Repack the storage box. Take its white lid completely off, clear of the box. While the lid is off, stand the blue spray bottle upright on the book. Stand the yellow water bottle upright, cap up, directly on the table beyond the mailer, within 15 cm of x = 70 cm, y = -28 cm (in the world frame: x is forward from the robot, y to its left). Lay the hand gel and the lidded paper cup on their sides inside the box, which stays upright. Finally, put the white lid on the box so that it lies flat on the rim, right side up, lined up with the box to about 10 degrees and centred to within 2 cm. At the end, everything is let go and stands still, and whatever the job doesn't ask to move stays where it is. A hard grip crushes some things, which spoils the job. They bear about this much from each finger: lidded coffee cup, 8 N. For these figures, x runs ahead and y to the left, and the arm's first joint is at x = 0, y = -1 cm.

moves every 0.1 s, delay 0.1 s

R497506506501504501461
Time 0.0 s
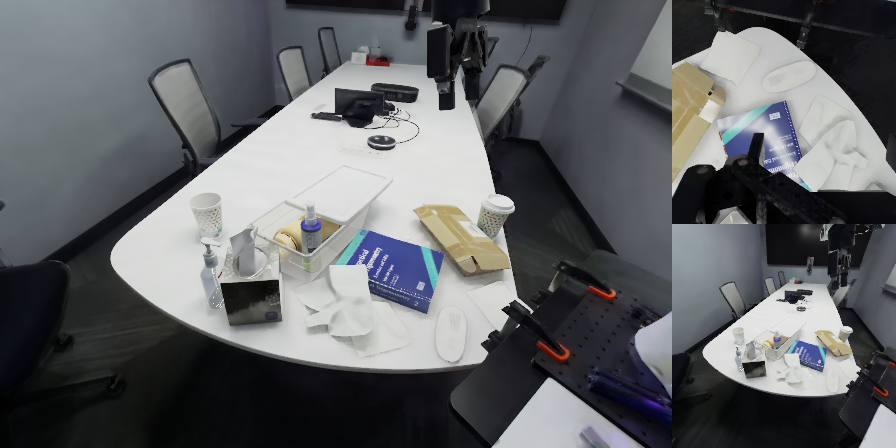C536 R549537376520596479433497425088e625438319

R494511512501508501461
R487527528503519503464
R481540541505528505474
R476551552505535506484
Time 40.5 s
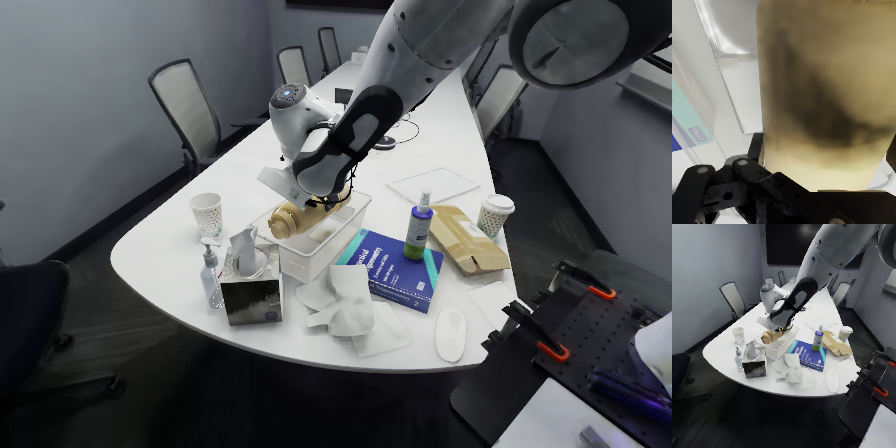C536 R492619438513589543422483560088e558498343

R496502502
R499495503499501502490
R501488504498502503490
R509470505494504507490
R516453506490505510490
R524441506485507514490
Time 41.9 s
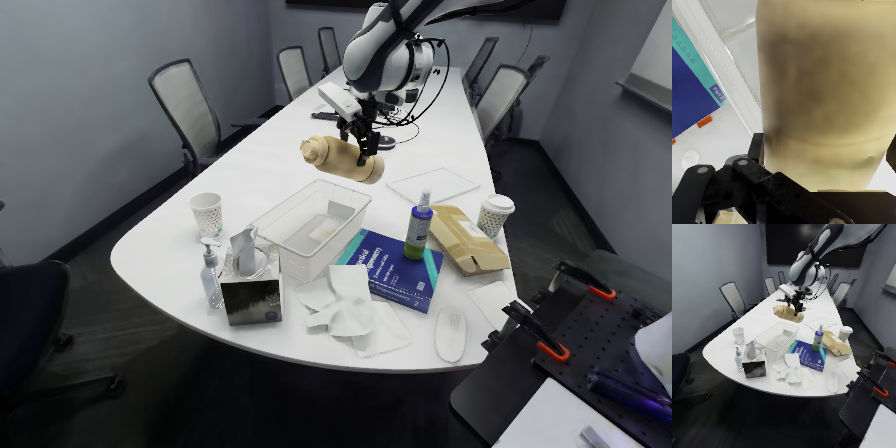C536 R517593456480597509454482587088e587473364

R538484531482521529490
R535485530482520530490
R532486530483520531490
R526492531486520532490
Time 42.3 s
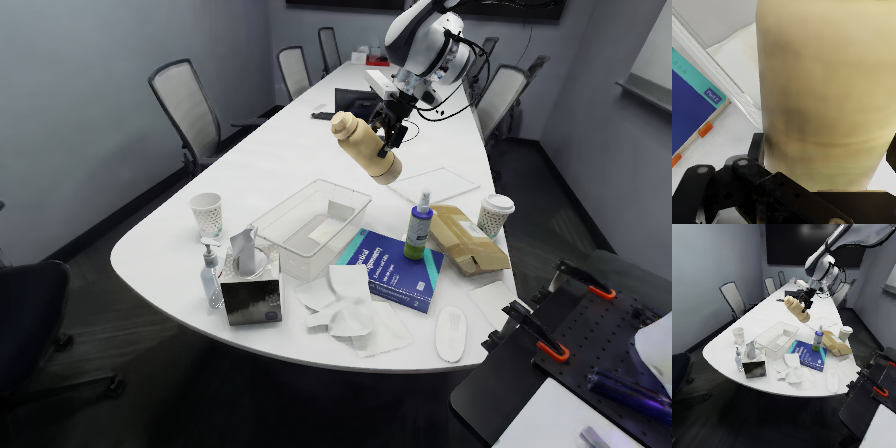C536 R532592466456590500477489597088e601473374

R522498533489520533490
R517510533492520534490
R514520534495520535490
R512527534498521537490
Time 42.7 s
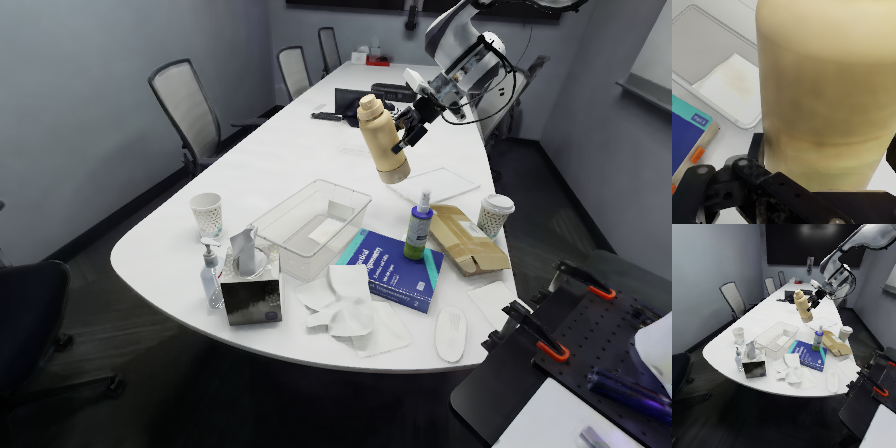C536 R542593474431573503498494600088e615477382

R512531536500522537490
R510533535501520535490
R509534535501519532490
R505535531501515525490
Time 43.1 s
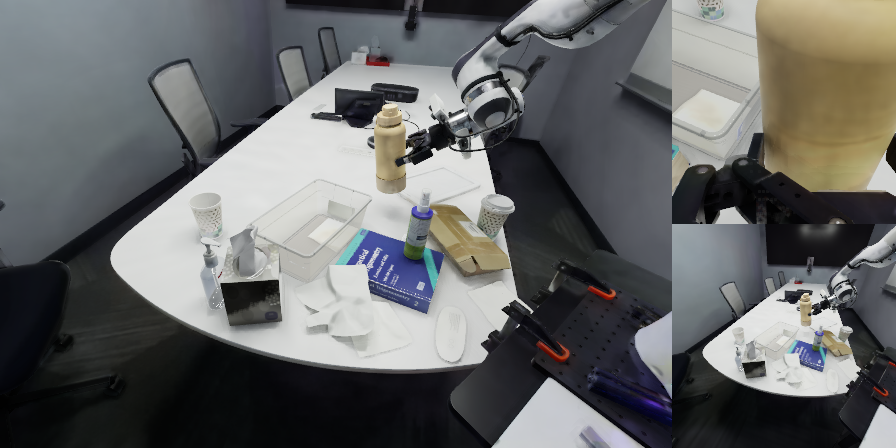C536 R547604479416552515515495599088e625488389

R501537527501512519490
R496538522501509513490
R493539519500507510490
R493530516500506508490
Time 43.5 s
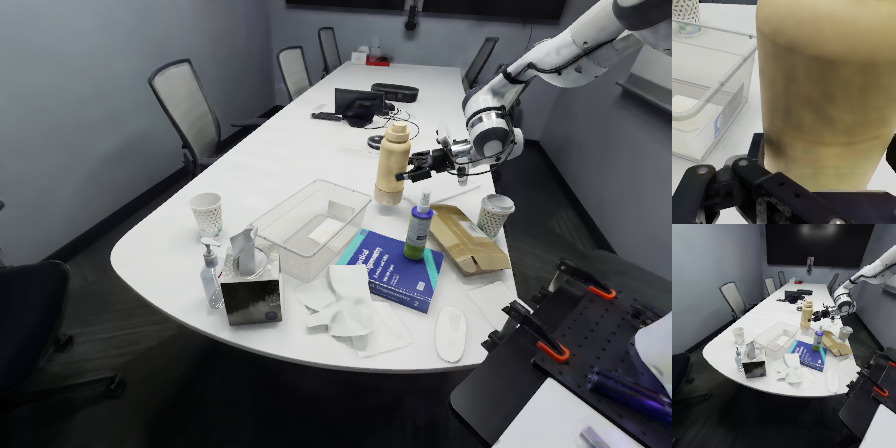C536 R549619483411540522523497597088e631504394

R495522515500506507490
R497514513500505507490
R498509512499505506490
R498505511499505506490
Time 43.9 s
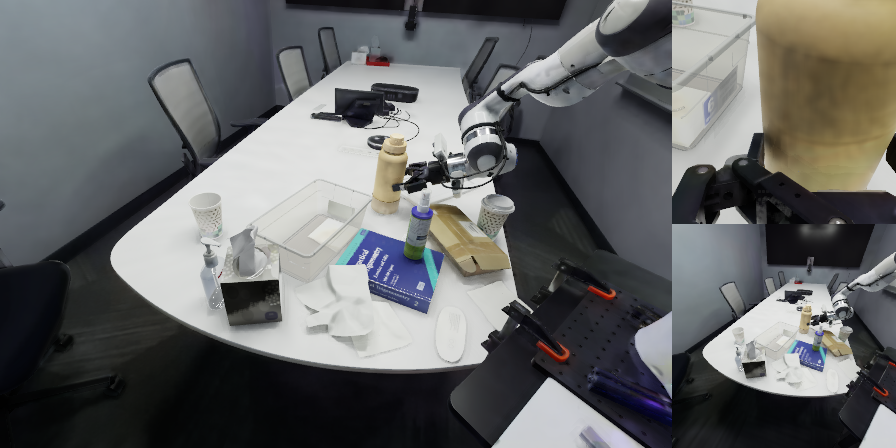C536 R548625484411538523524497597088e630511395

R499504509499505505490
R499504508499505505490
R500504508499505505490
R500504508499505505514
